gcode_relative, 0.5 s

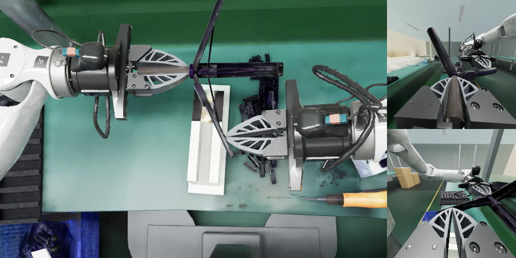R 251 -5 319, -1 97 -23, 100 1 0, 0. L 352 72 319, 0 -100 -2, -100 0 0, 16. Camera 146 -2 865, 21 10 -97, 2 -100 -10

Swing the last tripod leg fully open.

T1 G91 G1 X72.4 Y-64.8 Z-2.0 A-0.1 B0.1 C-0.1 S0.0
T2 G91 G1 X0.0 Y0.0 Z0.0 A0.0 B0.0 C0.0 S0.0
